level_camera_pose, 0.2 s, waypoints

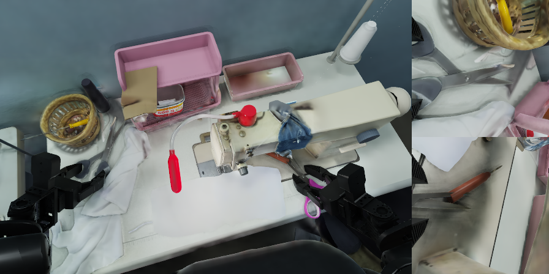R 277 711 196, -42 64 64, 83 -1 55, 40. L -332 712 206, 19 72 67, 96 0 -27, 66. Camera 726, 0 91 40, 100 0 0
R569678299458564564583499555040 L417678302519572567596500473066

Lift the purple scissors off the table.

R570677297458564564583499555025 L417677301518572567596501473046
